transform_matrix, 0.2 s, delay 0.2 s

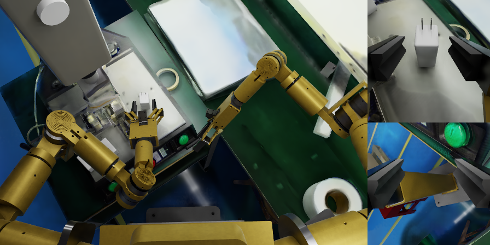R 320 -58 189, -37 52 -77, 79 -27 -56, 61. L 449 128 244, 79 7 -61, 9 -100 0, 55. Camera 12 3 1337, 32 -1 -95, -3 -100 0
right matrix: 0.495 0.786 -0.371 0.320 0.813 -0.268 0.517 -0.058 0.307 -0.557 -0.772 0.189; gripper: 0.061
left matrix: 0.604 0.088 0.792 0.449 0.054 -0.996 0.070 0.128 0.795 0.000 -0.607 0.244; gripper: 0.055

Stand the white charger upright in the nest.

right matrix: 0.493 0.786 -0.373 0.320 0.814 -0.265 0.517 -0.058 0.308 -0.558 -0.771 0.189; gripper: 0.062
left matrix: 0.575 0.088 0.813 0.471 0.048 -0.996 0.074 0.132 0.817 -0.004 -0.577 0.229; gripper: 0.056
